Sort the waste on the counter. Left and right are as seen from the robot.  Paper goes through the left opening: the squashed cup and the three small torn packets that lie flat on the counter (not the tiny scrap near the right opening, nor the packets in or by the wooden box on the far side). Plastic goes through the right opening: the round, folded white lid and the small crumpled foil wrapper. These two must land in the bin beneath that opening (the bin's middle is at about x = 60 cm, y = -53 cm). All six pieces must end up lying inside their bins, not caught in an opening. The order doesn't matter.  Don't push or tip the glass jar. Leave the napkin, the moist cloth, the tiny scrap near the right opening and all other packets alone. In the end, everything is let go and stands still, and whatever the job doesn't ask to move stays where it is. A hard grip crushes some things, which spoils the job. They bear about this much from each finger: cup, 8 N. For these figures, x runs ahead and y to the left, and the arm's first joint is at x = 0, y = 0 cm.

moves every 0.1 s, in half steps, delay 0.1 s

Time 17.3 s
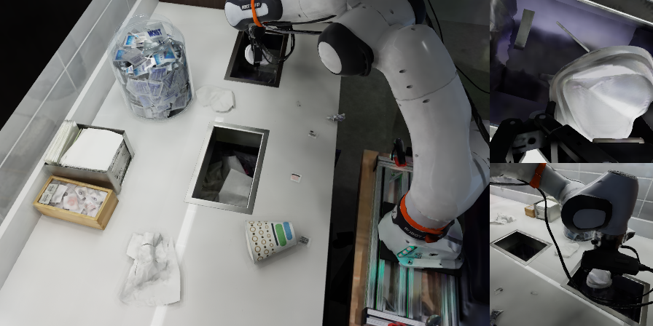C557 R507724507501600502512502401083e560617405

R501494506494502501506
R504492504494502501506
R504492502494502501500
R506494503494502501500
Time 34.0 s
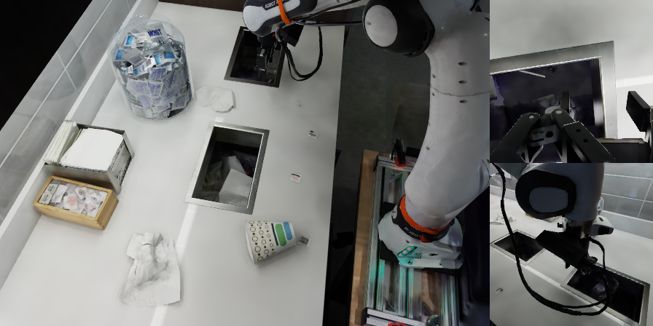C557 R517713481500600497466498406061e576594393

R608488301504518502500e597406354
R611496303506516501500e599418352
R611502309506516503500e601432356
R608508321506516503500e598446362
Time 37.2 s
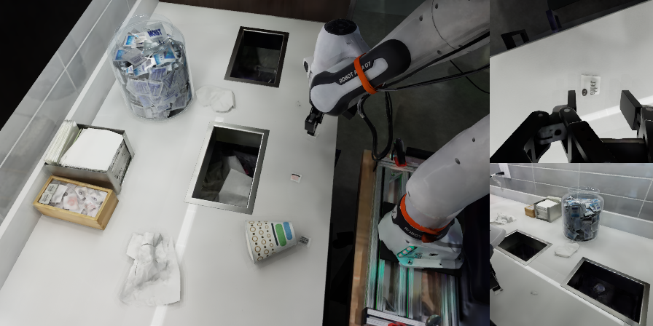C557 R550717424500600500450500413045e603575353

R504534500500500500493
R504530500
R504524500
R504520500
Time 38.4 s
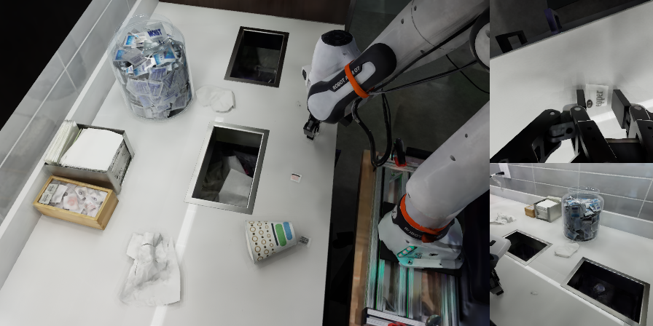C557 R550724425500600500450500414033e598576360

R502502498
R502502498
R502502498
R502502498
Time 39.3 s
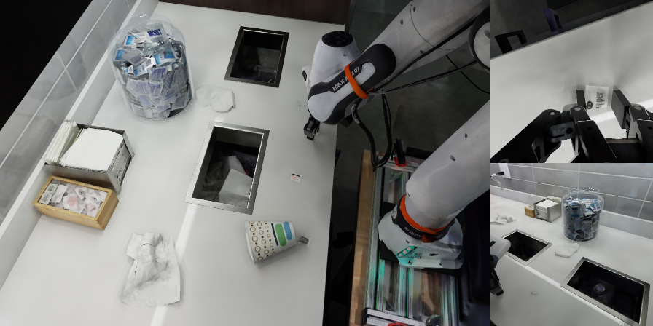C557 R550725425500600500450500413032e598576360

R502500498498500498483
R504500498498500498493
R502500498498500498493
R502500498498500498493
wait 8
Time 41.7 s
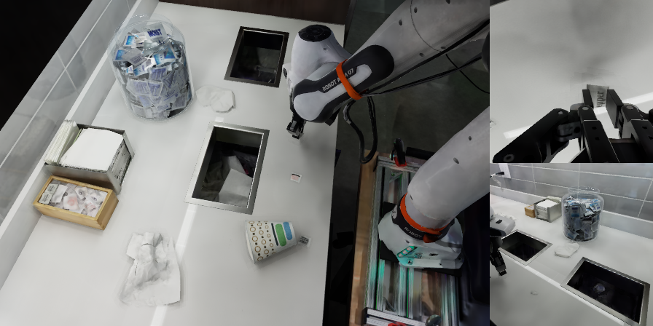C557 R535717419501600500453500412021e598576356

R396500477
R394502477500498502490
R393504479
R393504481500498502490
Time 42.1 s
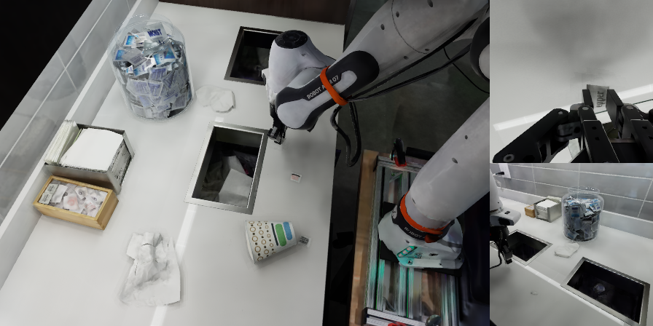C557 R522717414501600500455500411021e593576359

R391506481
R393508481502496500490
R403510484
R413512486
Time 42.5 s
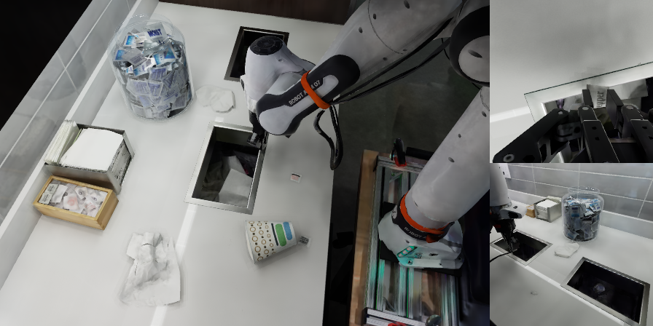C557 R508718409500600499456500410021e586578363

R423510489
R432508492502500500490
R442506495
R450504498
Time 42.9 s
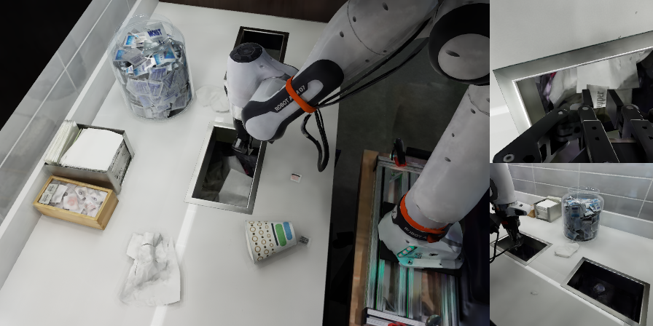C557 R499720407501600499457500410021e581581366

R458502498502500502490
R462500499
R464498499
R464498499
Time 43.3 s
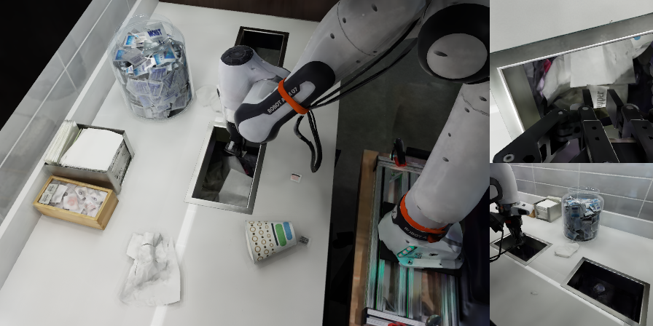C557 R495721406501600499458499409021e578582368

R468498499
R474496500502500500514
R480492500502500500514
R482490502504500502514
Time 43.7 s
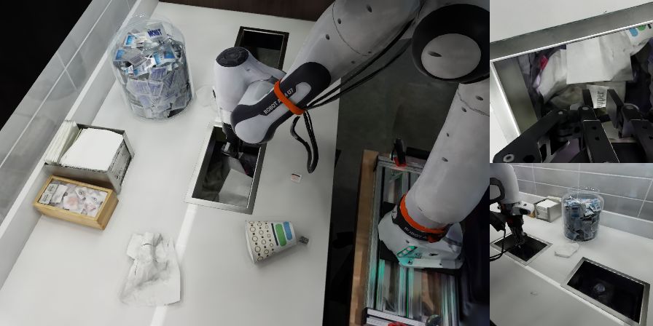C557 R492722405501600498458499409024e576583369

R484490503504500502508
R486492503
R486492503
R486492503
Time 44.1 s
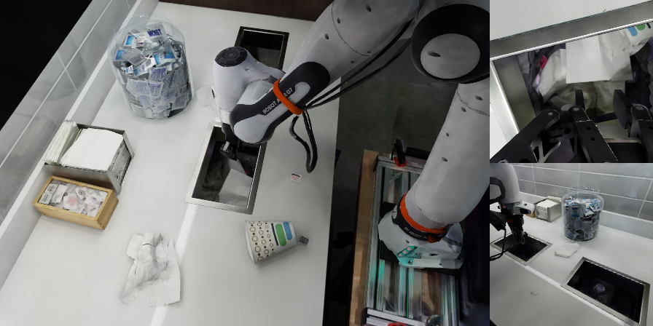C557 R492722405501600498458499409036e576583369

R486492503
R488492503
R490496501
R494498501
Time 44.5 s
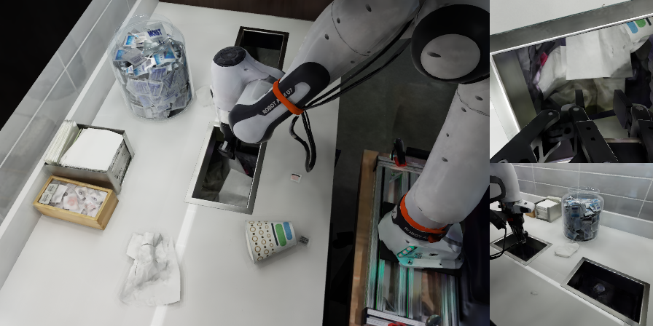C557 R491721405501600499458500409036e576583369

hold
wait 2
R512498495e509494493
R544488482502498500500e532482473
R587476463502496498500e567466442
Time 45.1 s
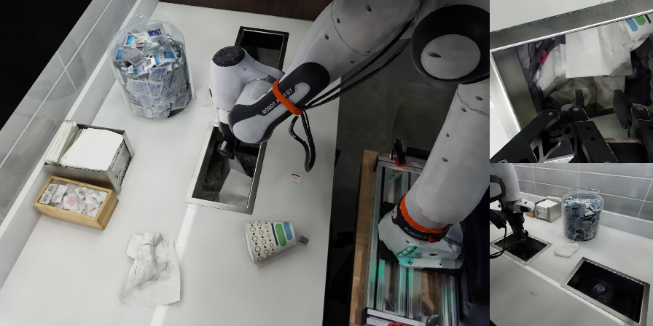C557 R490721405500600500458500409036e577582368

R640464440502492498500e612452409
R681456421502490500500e657446381
R705458409502490504500e688452368
R709468408499492508500e702468369
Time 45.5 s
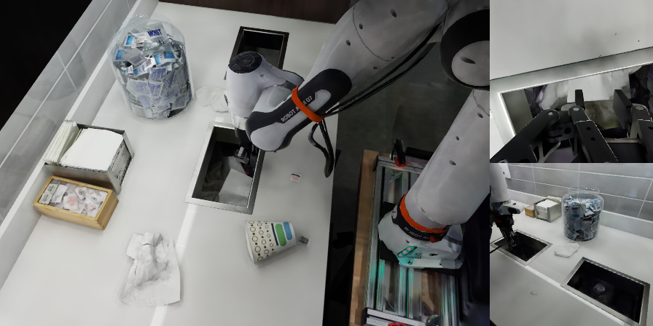C557 R505719399504600500461502408036e585579361

R686482418499494510500e691484384
R640490436499496512500e654498411
R586494459499496512500e607504441
R544496476499498512500
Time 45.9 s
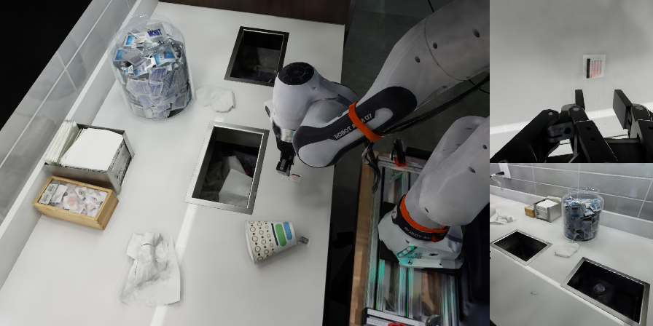C557 R529717388505600501463502407036e605575347

R519498488499498510500
R509500493497498508500
R505502492497498508500
R505502492495498508500
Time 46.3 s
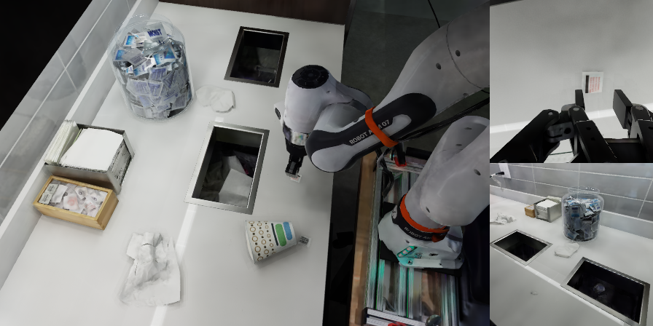C557 R533716387503600501464502407036e611575344

R506502495497500506500
R506500497
R504498498
hold
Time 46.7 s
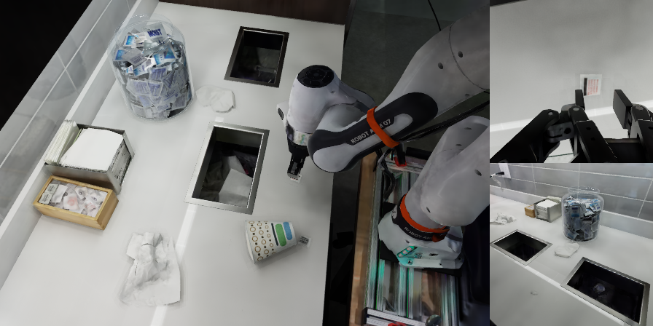C557 R533716386501600500464500407036e612576344

hold
hold
hold
hold
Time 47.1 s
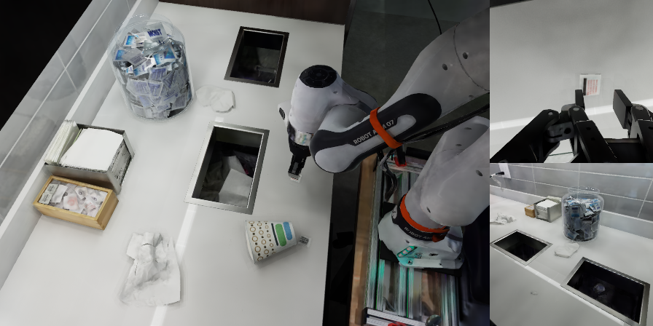C557 R533716386500600500464500407036e613576343

hold
R500516502
R502528502
R502534504
R502538504
R500536504
R500534504
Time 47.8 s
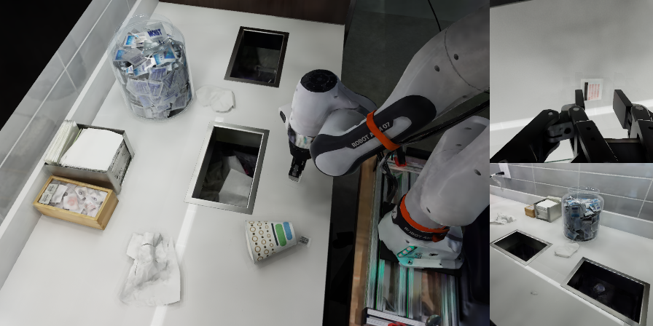C557 R534719386499600500464500407036e611575345

R499528506
R499524506
R499522506
R499518506
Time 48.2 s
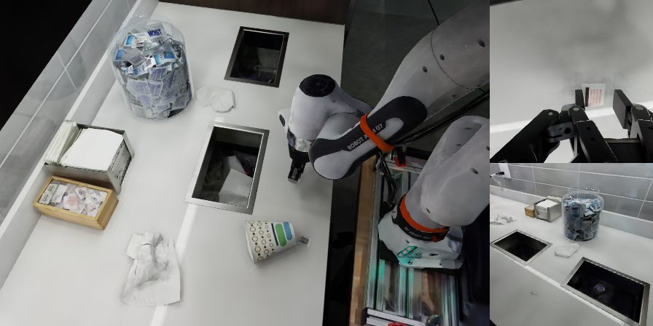C557 R534722386499600500464500407036e607575347

R499516506
R499514506
R499512506
R499512506
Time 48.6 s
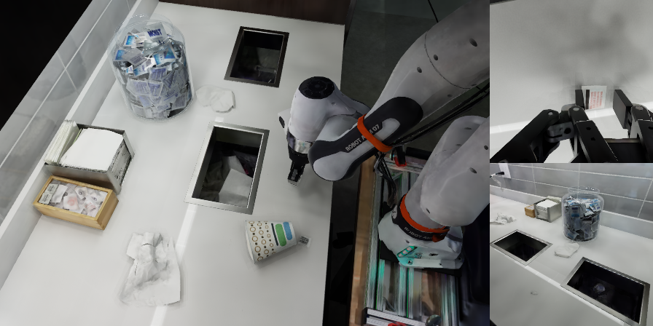C557 R534724386500600500464500407036e605575348

R499512506
R499510506
R499508506
R499506506
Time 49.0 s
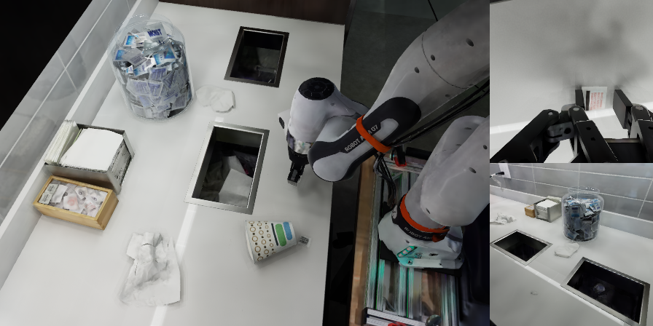C557 R534724386500600500464500407036e605575349

R499506506
R499506506
R499504506
R499504506
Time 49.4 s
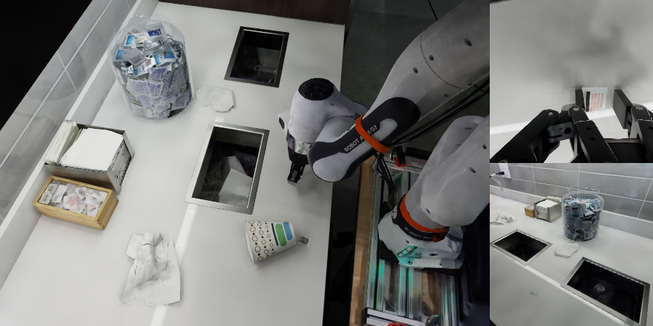C557 R534725386500600500464500407036e604575349

R499504506
R500504504
R500504504
R502504502
R502504500
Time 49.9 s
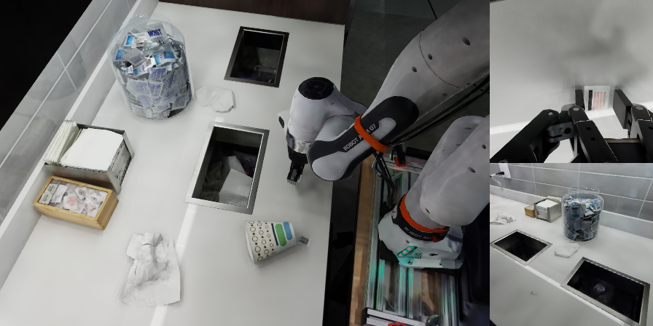C557 R534725387499600500463500407036e604575349

R502504500
R500500500500500500500
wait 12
R500500500500500500479
R500500500500500500479
R500500500500500500481
R502502498500500500491
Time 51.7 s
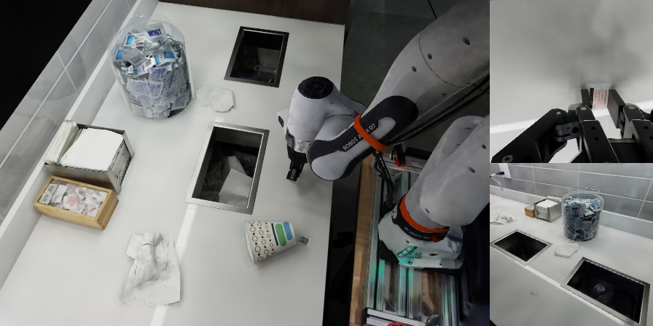C557 R533725387499600500463500407024e604575349

R502502498500500500491
R502502498500500500491
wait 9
R498482500
R492462501
R463452507500496500490
R437444511500494500490
R425444512500492498490
R415458513500488498490
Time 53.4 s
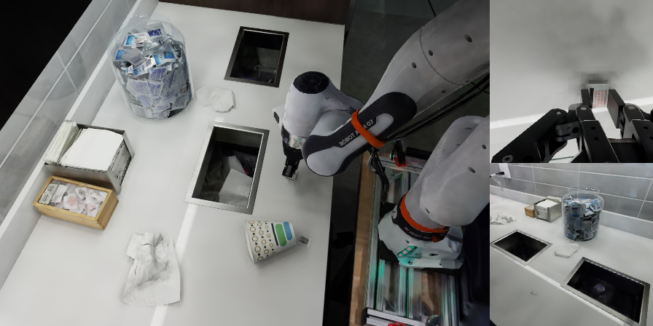C557 R529721389498600500464500407024e603575349

R407474512498486496490
R401488511498484496490
R421494507497486494490
R417498507497486494490
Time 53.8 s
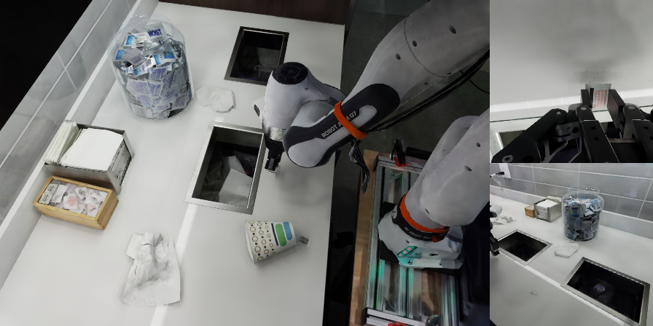C557 R516718391497600501470500405024e597576352

R413498509497484494490
R405496510498482496490
R425494504498486496490
R430496502498488496490
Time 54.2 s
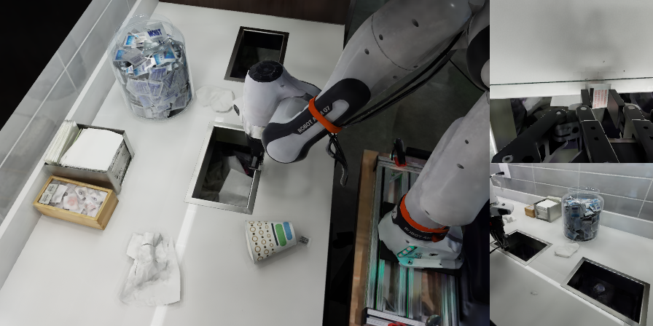C557 R505720394498600500477500403024e588577358

R438494501498488496490
R440490499500488496490
R444488497500490496490
R458484494500492496490
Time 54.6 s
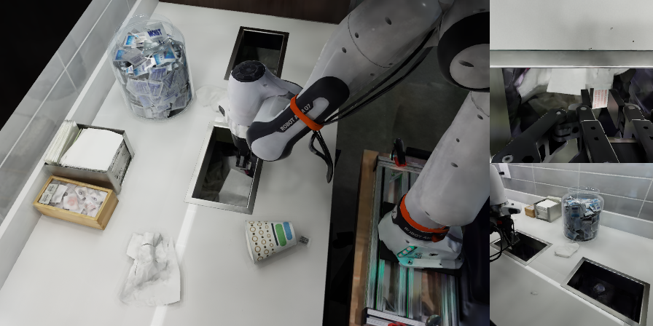C557 R497722396498600500481500402024e581580362

R462484493500494496490
R468482493500494496490
R469480491500494496490
R471480491500494496490
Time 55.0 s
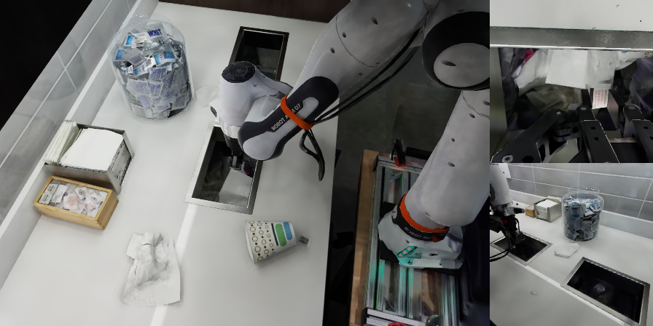C557 R493723397498600500483500401024e577582364

R471480491500494496490
R471480491
R477476490500496496540
R483472488500496496540
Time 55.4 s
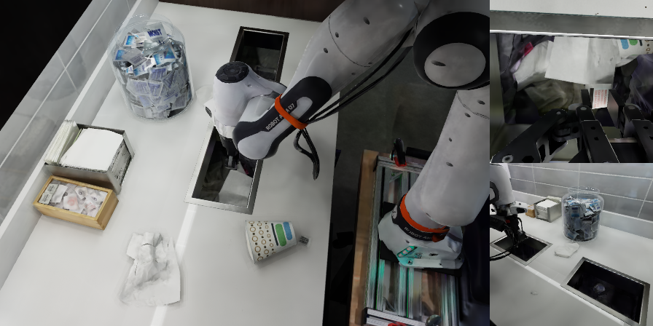C557 R490724397499600500485500401024e575583366

R487472489500498496540
R489470487500498498540
R491472487500498498540
R491472487500498498532
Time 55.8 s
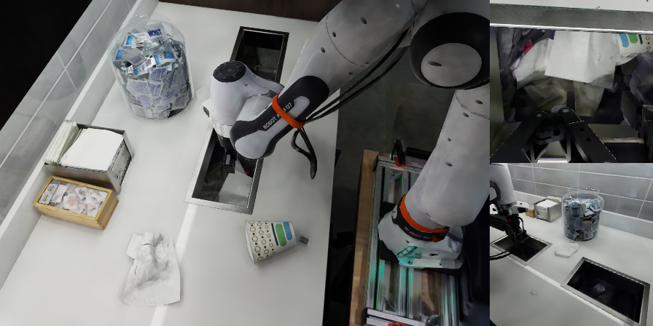C557 R489724398499600500485499401056e574583366

R491472487500498498524
R493474487500498498515
R497478490500498498506
R503484494
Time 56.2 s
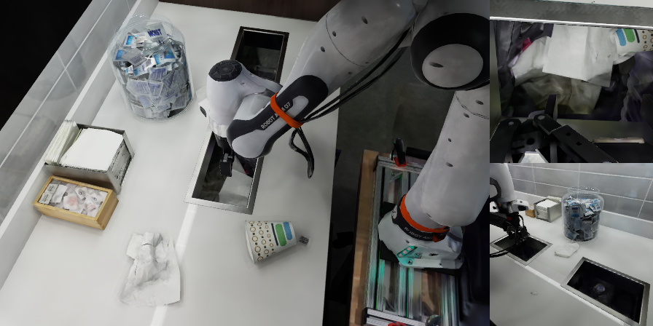C557 R488722396500600499486499401084e574583365

R504490498
R506498501
R506502501
R506504501
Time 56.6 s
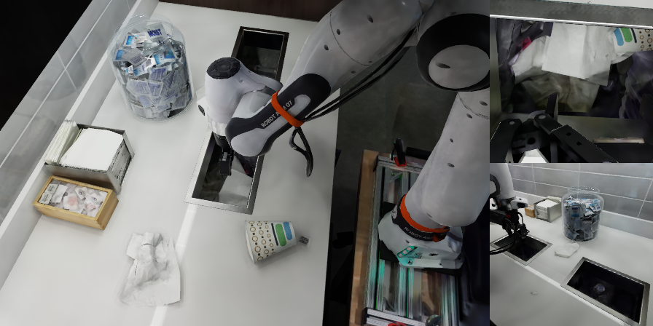C557 R488720396500600500487500401083e575582365

R504506500
R504504500
R504504500
R502504500
hold
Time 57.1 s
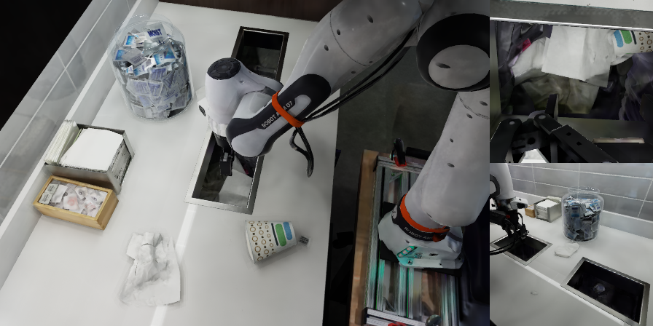C557 R488720396501600499487500401083e575582364

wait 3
R505472488502496502500
R512444477502492502500
R529416446502486502500
R547396418500480500500
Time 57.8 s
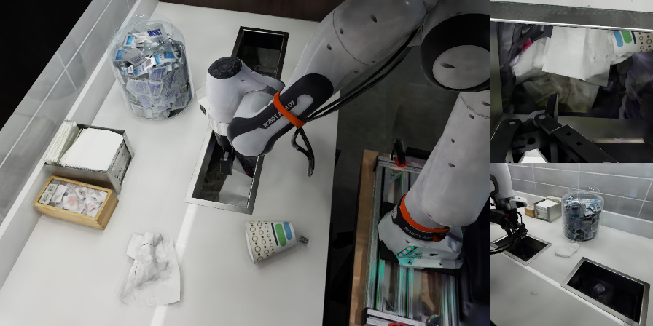C557 R489718395500600500487500401083e578581363

R561410401498478500500
R567432397498480500500
R571456402498480500500
R557476427498486500500
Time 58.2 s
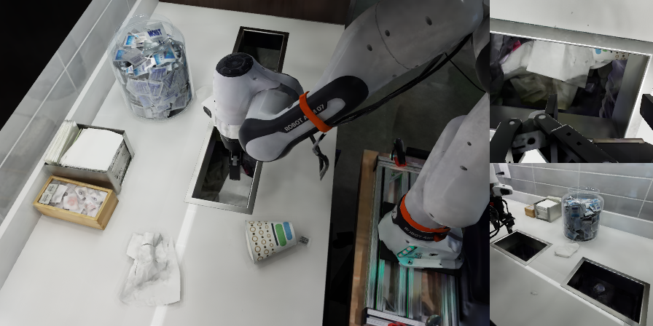C557 R494706383500600500495500400083e590577354

R554488428498486500500
R553494426498484498500
R555496416498482498500
R544496430498486500500
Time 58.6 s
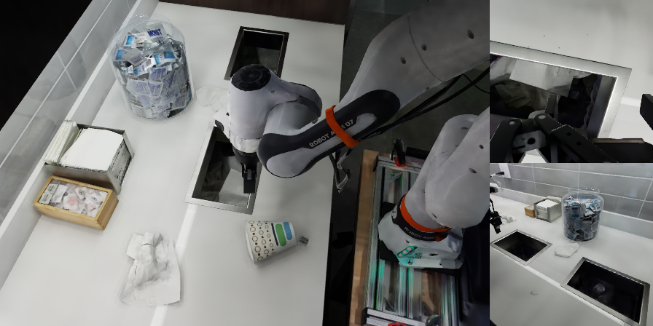C557 R502705372500600500501500400083e599575349

R546494428500486500500
R549492426500486500500
R553494416500484500500
R544494432500486502500
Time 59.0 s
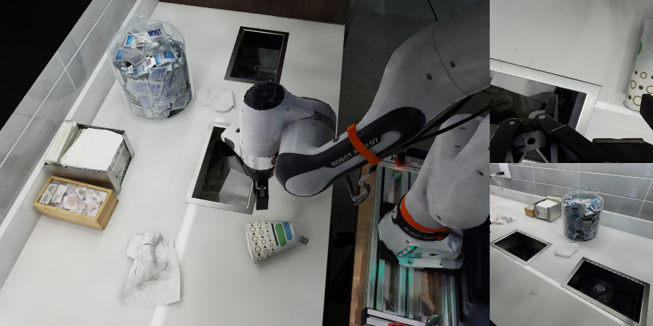C557 R508705362500600500507500400083e606575345

R544492432500486502500
R542492437500488502500
R539494439498488500500
R537494443498490500500
